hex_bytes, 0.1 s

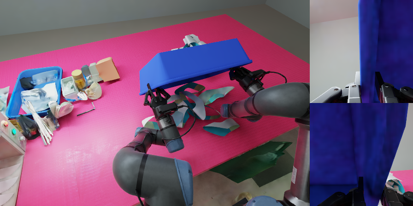R 434 635 849, -40 -12 91, 91 7 41, 23. L -16 598 648, -35 -41 84, 91 8 41, 23. Camera 943, 0 74 67, 100 0 0

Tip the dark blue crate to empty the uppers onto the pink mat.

7F58007E480583B7FCFFF8028037E87FB82F7FCFFF
